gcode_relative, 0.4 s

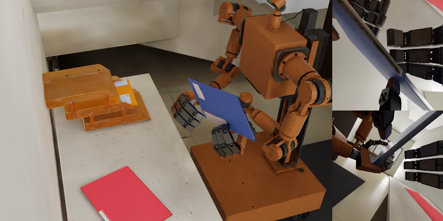R 394 130 195, -56 80 -20, -79 -44 43, 71, tips -133 -43 139, -172 -126 132, -149 -154 131, -125 -180 117. L 355 279 232, 31 -28 91, 95 18 -27, 0, tips -138 70 117, -120 91 113, -78 96 95, -46 109 80. Base. Head 0 42. Camera 1034 1539 1374, -23 -76 -61, -96 30 0

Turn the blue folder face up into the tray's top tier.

T1 G91 G1 X-2.6 Y2.6 Z1.1 A0.1 B-0.5 C0.6 S0.0
T1 M100 (thumb) -9.2 -17.2 -18.1
T1 M100 (index) 50.0 42.9 -18.3
T1 M100 (middle) 73.4 70.5 -40.2
T1 M100 (ring) 71.6 73.3 -39.2
T2 G91 G1 X0.9 Y-0.7 Z-0.4 A0.0 B0.3 C-0.3 S0.0
T2 M100 (thumb) 1.3 0.0 0.4
T2 M100 (index) 0.7 -1.0 -1.8
T2 M100 (middle) 3.2 -3.2 -0.5
T2 M100 (ring) -0.2 0.4 1.2
